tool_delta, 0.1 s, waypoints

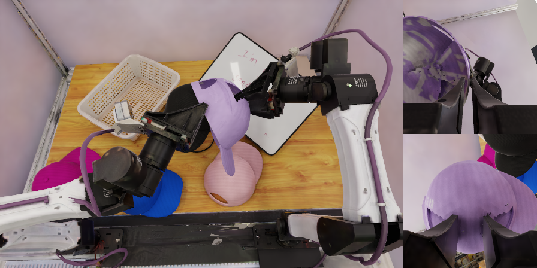R 90 463 344, -84 43 33, 38 90 -20, 29. L -8 405 285, 40 -17 90, 5 -98 -21, 7. Camera 847, -1 87 49, 100 1 0

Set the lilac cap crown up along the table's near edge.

R499500501500500500471 L502499499501501501514
